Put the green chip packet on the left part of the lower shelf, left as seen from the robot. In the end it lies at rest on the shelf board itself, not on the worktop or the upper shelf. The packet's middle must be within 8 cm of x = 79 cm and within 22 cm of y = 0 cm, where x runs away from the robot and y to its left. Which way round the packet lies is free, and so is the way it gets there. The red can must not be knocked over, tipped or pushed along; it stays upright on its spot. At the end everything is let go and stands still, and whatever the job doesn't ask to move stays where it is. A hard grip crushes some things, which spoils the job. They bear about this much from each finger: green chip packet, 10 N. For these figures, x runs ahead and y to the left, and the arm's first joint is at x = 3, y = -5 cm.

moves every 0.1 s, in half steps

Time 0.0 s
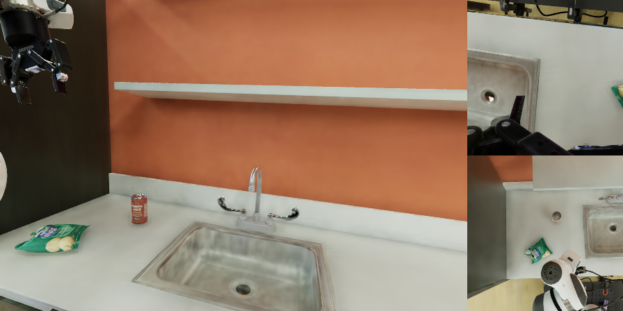C510 R401503375527595487405529514088e408443268

R486524517502510501500
R472548532505520503500
R451584557508536506500
R435612574511546507500
R428628585511554509500
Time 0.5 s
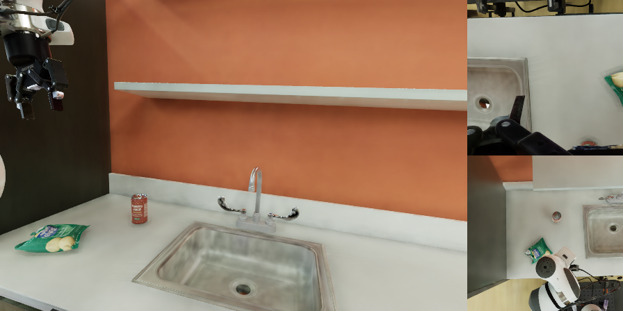C510 R394514383523597488408526530088e407441274

R425634590512558511500
R425636590512560511500
R424636588512562513500
R427640583512562513500
R430644578512562513500
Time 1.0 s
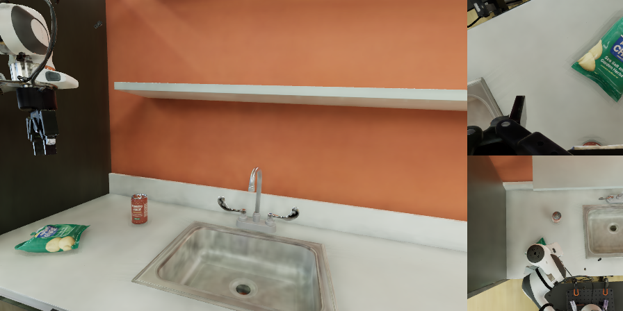C510 R381540398513599490424517563088e407439295

R438650569512560513500
R445656565512560511500
R458658553511558509500
R465660544511558509500
R473646533511552509500
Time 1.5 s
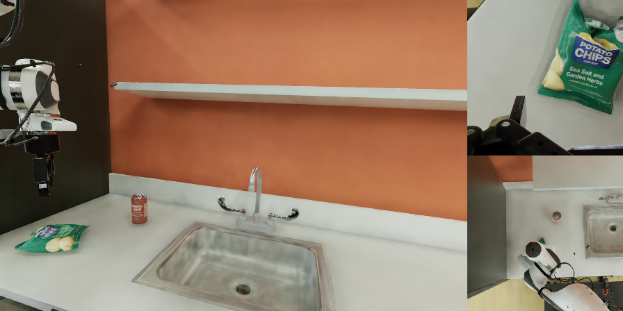C510 R373569408505600495451507587088e413441318

R477630526509546510500
R481600520509536508500
R487576519506528506500
R491544513505518503500
R495520510504512501500
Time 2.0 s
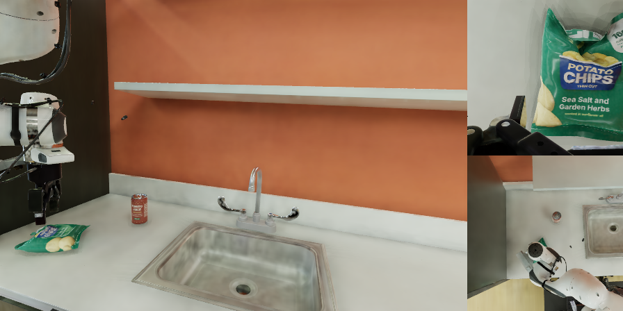C510 R370586410500600497467502594088e417446332

R497502509504508501500
R497496509504504501500
R499494509
R500494508
R500496506
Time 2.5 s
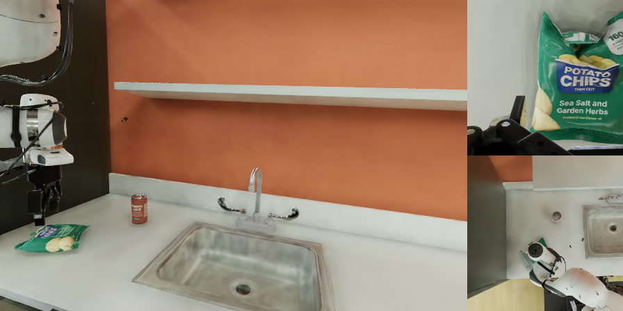C510 R370587411499600498469501595088e417447333

R502496506
R501496504
R502496501
R502496501
hold
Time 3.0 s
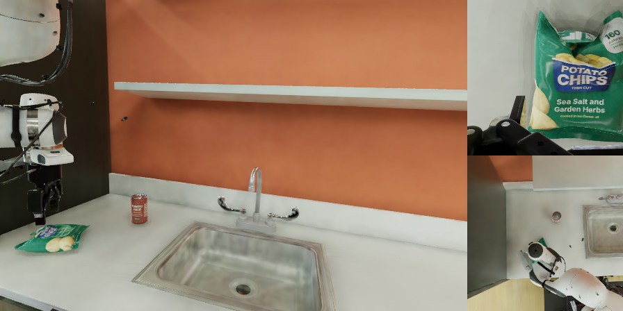C510 R370586412499600499470500595088e417447333

hold
hold
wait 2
R481520508
R462538518
R461550516
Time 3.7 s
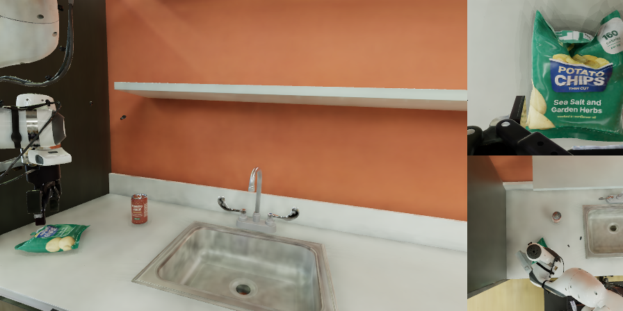C510 R368587412501600501469500595088e417447334

R467558514
R479554513
R487548512
R489536512
R488528510
